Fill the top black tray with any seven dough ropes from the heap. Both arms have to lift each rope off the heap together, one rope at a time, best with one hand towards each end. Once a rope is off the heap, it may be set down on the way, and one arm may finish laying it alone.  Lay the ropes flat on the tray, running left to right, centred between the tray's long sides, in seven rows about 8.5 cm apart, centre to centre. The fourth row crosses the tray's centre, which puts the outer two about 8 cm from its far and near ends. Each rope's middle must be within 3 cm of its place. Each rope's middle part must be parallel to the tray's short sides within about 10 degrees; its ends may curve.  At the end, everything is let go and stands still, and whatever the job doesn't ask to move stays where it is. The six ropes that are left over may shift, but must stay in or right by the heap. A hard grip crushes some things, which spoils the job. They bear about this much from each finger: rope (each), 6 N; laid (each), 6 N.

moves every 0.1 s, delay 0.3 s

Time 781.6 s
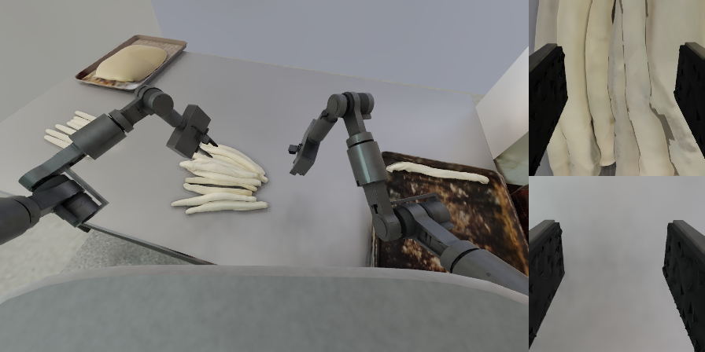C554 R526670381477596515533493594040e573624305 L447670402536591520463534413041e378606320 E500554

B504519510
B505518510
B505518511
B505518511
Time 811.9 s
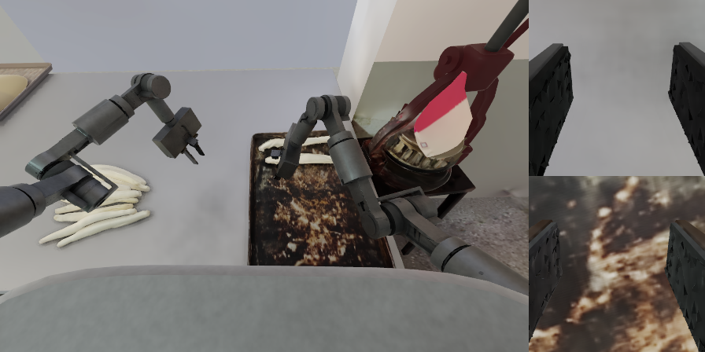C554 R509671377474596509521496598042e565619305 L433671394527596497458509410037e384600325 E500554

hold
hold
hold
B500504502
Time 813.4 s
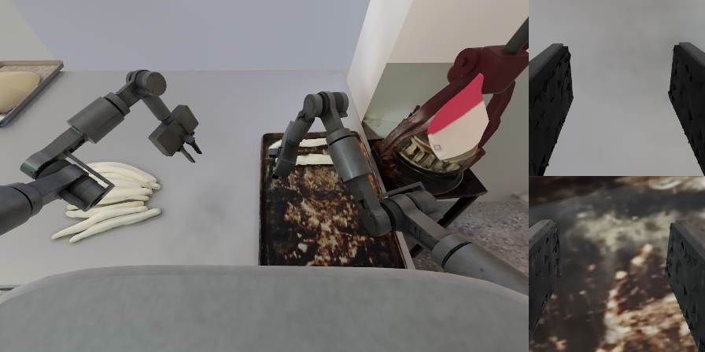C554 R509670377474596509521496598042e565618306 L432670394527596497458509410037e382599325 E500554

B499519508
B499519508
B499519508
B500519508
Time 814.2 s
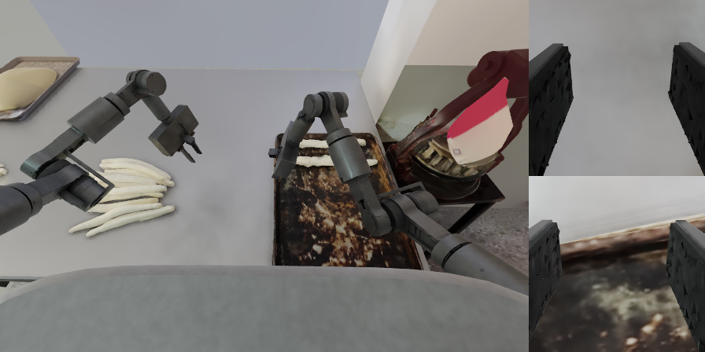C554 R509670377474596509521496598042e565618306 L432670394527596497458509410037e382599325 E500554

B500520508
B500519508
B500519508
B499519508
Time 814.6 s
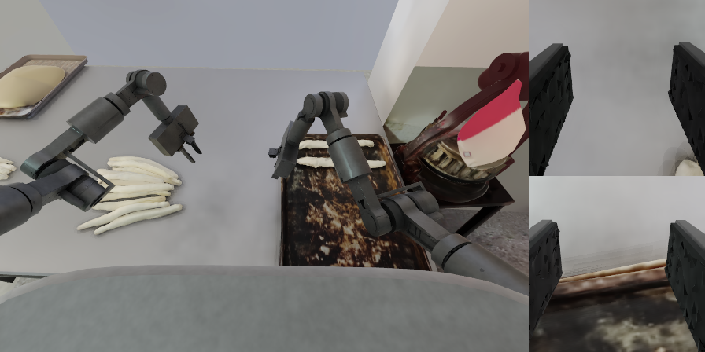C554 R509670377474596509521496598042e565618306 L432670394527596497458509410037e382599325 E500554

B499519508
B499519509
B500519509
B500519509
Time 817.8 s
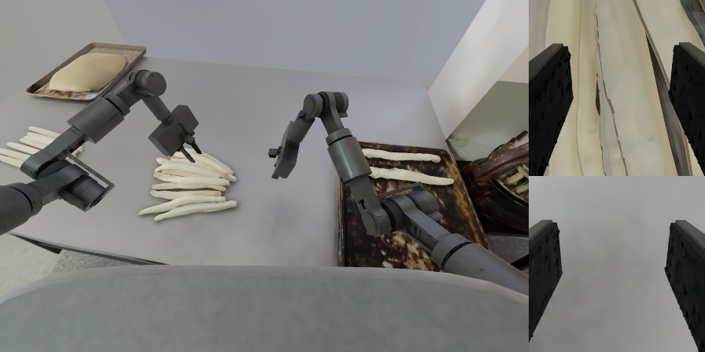C554 R509670377474596509521496598042e565618306 L432670394527596497458509410037e382599325 E500554

B503519509
B503519509
B503519509
B503519508
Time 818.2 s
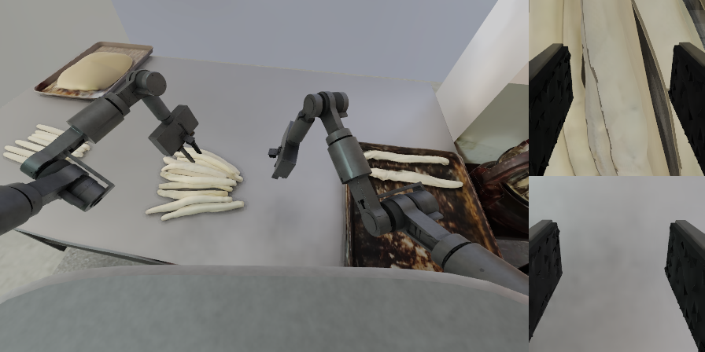C554 R509670377474596509521496598042e565618306 L432670394527596497458509410037e382599325 E500554

B503519508
B502519508
B502519508
B502519508
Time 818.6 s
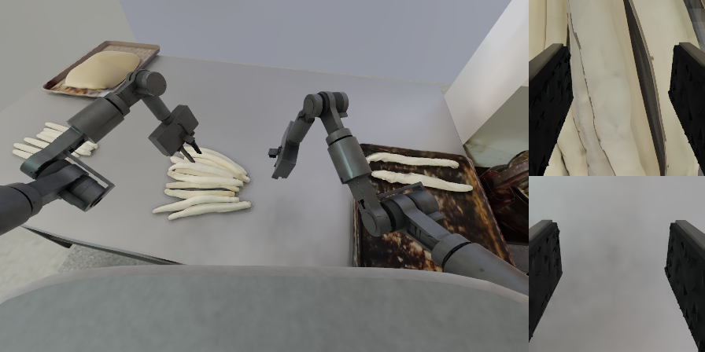C554 R509670377474596509521496598042e565618306 L432670394527596497458509410037e382599325 E500554

B503519509
B503519509
B503519508
B503519508
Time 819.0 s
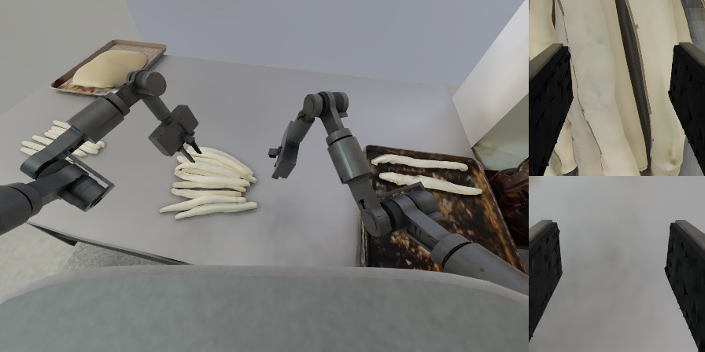C554 R509670377474596509521496598042e565618306 L432670394527596497458509410037e382599325 E500554

B503518508
B504518508
B504518508
B504519509
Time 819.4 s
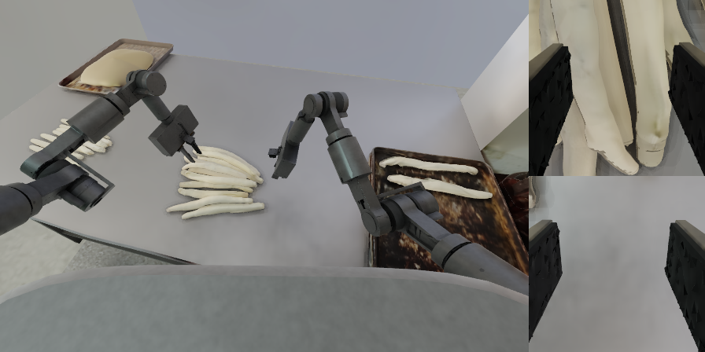C554 R509670377474596509521496598042e565618306 L432670394527596497458509410037e382599325 E500554

B504519509
B504519509
B503519508
B503519508
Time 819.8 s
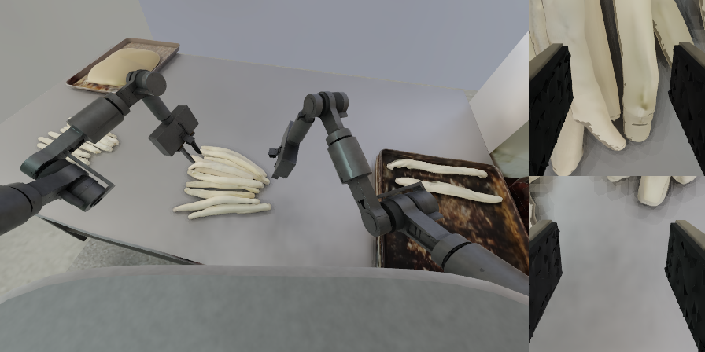C554 R509670377475596509521496598042e565618306 L432670394527596497458509410037e382599325 E500554

B503519508
B504519508
B503514506
B502509504
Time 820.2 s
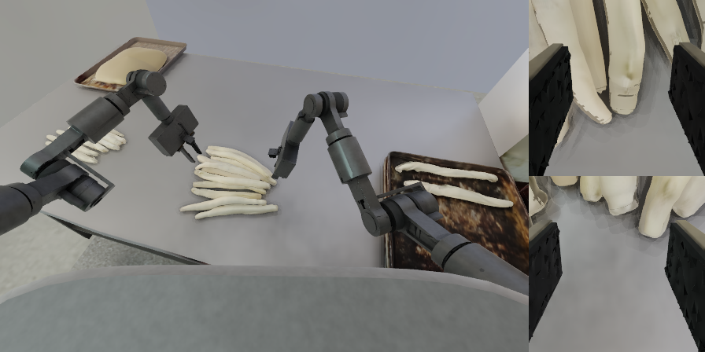C554 R509670377475596509521496598042e566618306 L432670394527596497458509410037e383599325 E500554

hold
hold
hold
hold
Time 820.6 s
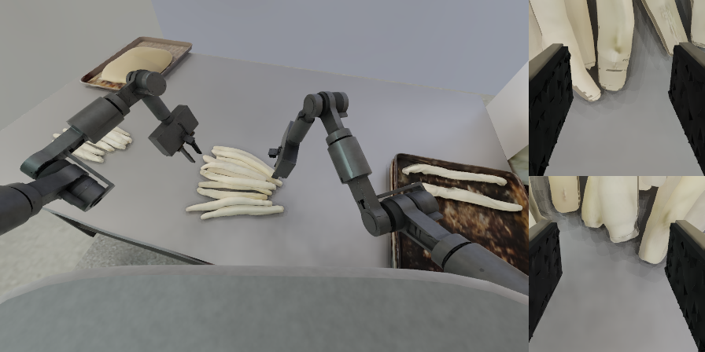C554 R509670377475596509521496598042e565618306 L432670394527596497458509410037e382599325 E500554

R499505501 L502505500
R498510502 L503511499
R497511502 L504513499
R497511501 L504513499
R497511501 L504513500500499500500
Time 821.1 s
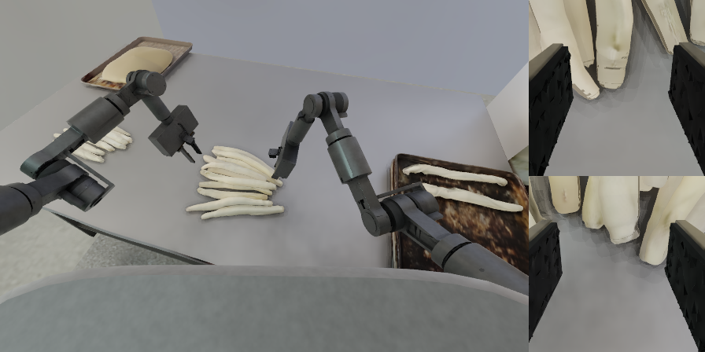C554 R509671377475596509521497598042e565619306 L432671394527596497458509410037e383600324 E500554

R498512502 L503513499
R498511502500499500500 L503513499
R497511501 L504513500
R497511501 L504513500500499500500
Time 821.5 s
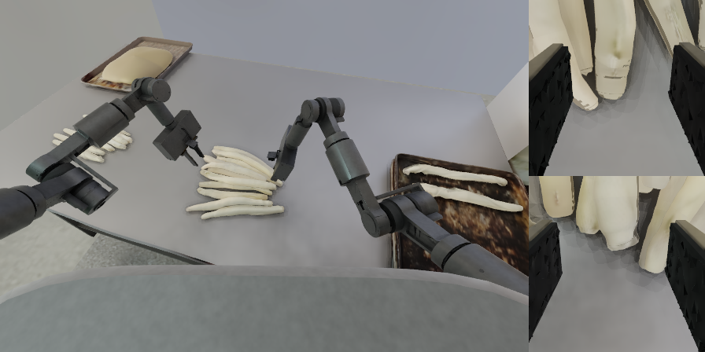C554 R508676378475596509521497598042e565619305 L433676394527596498459509409037e384602324 E500554

R498511501e504499503 L504513499
R498511501e504499503 L504513499
R498511502500499499500 L504513499500499500500
R497511502 L504513500
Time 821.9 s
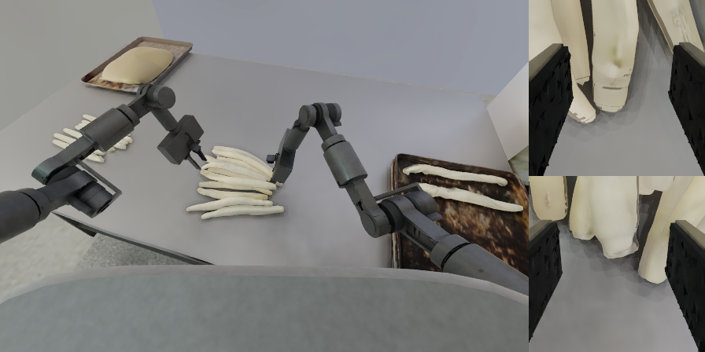C554 R506681377474596508520497598042e565619305 L435682394527596498460509409037e386604323 E500554

R497511502 L503513500
R497511501 L504512500
R498511500 L503512499500499500500
R498506500 L502507500
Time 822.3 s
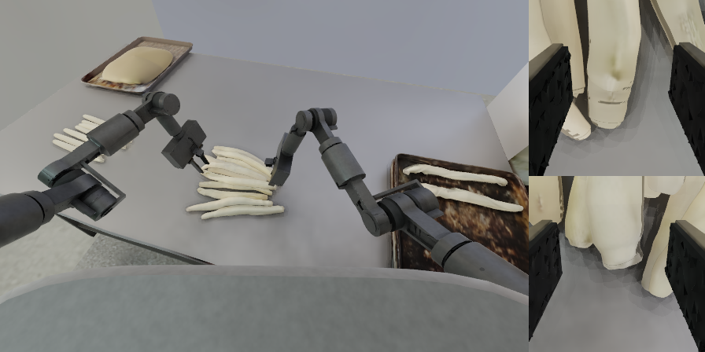C554 R505686379475597508520497598042e565618306 L436687394527596498461509408037e388606323 E500554

R498506500 L502507500
R498507501 L503509500
R498507501 L503508500
R498506500 L502507499
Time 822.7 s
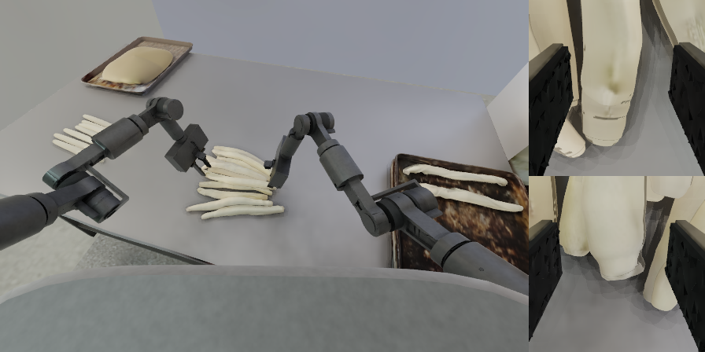C554 R505689379475597508520497598042e564618306 L437691394527596498462509408037e390607322 E500554

R498506500 L502507499
R499506501 L502507500
R499505501 L502506500
R499504500 L501506500
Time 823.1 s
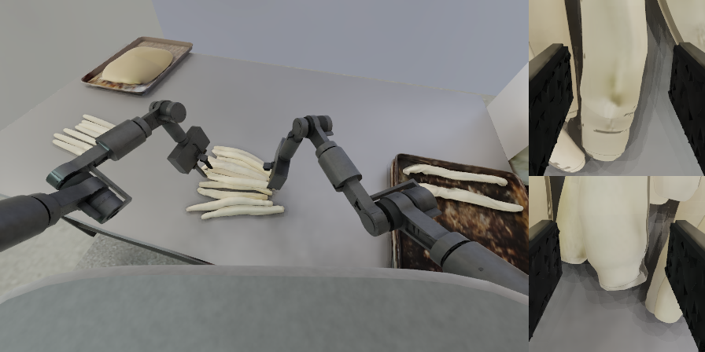C554 R504692379475597508520497598042e564618306 L438694394527596498462509408037e391607322 E500554

R499504500 L501505500
R499504500 L501504500
R499504500 L502504500
R499503500 L501504500
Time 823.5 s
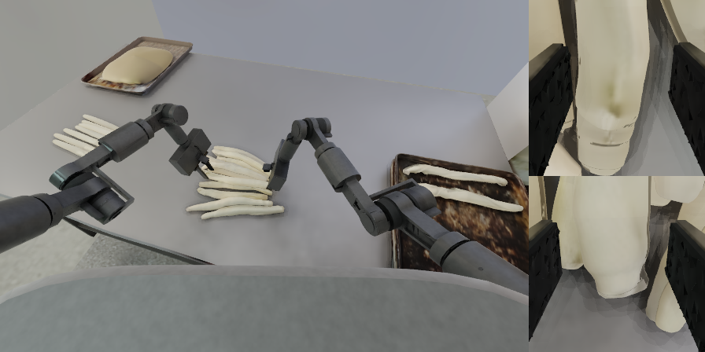C554 R504694379475597508520497598042e564617306 L439696394527596498462509408037e393607322 E500554

R499503500 L501503500
R499503500 L501503500
R499502500 L501503500
R499502500 L501502500
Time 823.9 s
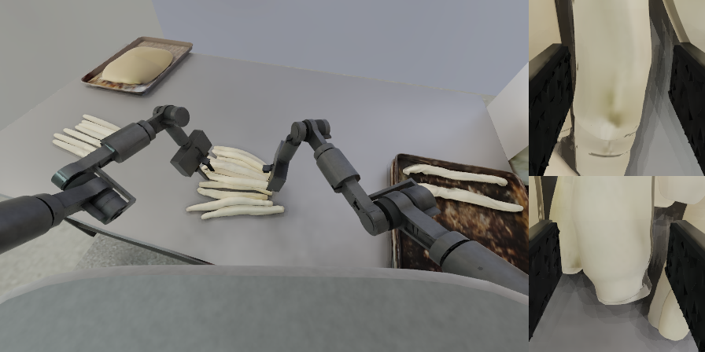C554 R503695379475597508520497598042e563617306 L439698394527596498462509408037e393608322 E500554

R499502500 L501502500
R499502500 L501503500
R500502501 L501503500
R500502500 L500502500
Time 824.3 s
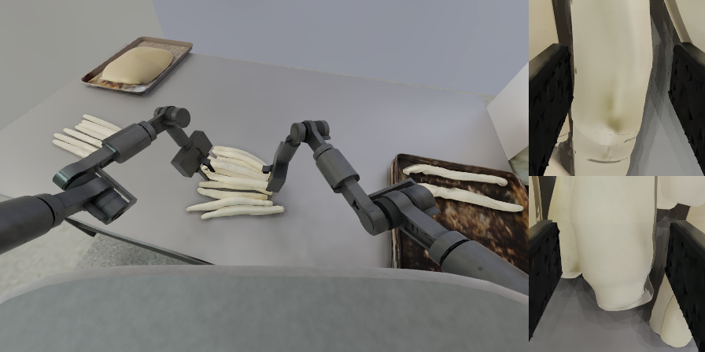C554 R503696379475597508520497598042e563617306 L440699394527596498462509408037e394608322 E500554

R499502500 L500502500
R499502500 L501503500
R500502500 L501503500
R500502501 L501502500
